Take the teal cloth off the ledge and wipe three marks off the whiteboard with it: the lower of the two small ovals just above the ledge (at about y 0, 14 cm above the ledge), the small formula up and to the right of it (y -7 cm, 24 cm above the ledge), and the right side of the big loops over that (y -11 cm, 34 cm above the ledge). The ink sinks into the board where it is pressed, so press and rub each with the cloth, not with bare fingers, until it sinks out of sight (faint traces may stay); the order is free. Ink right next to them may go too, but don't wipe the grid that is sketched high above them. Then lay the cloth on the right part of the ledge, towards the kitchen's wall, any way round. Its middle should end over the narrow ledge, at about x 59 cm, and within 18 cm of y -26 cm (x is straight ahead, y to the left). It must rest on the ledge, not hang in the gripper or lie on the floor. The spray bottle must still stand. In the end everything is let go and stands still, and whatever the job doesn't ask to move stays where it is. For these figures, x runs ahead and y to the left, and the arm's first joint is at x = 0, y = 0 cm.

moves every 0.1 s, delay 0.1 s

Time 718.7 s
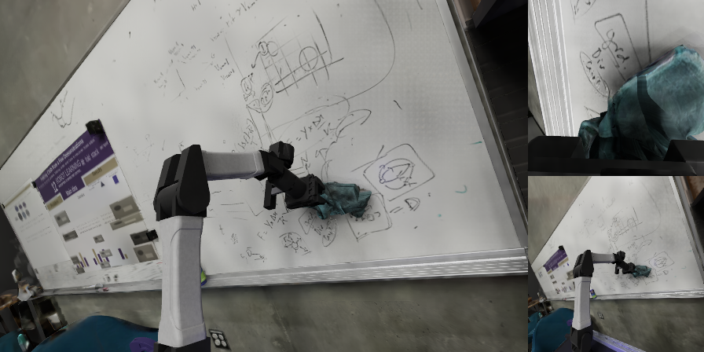C505 R529554460541570559539429558026

R491503503506501497490
R509501490505501497490
R522495482504500498490
R526485482505500497490
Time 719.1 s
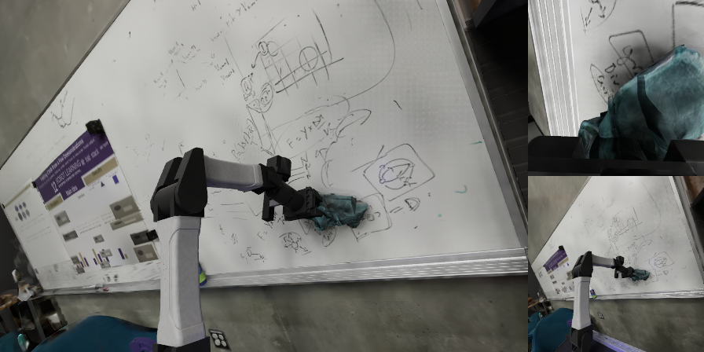C505 R528561459541569559540428557026

R534484479505499496490
R534487479504497497490
R528489484503496497490
R514496494503495497490
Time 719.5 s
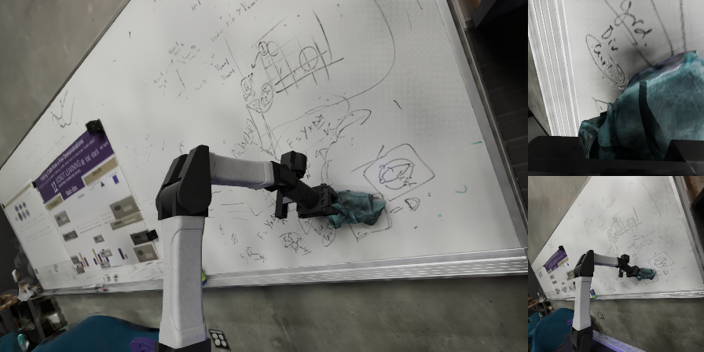C505 R540561450544568559542427554026

R501504506502495497490
R482510517502495498490
R469513523501495500490
R468510524500496500490
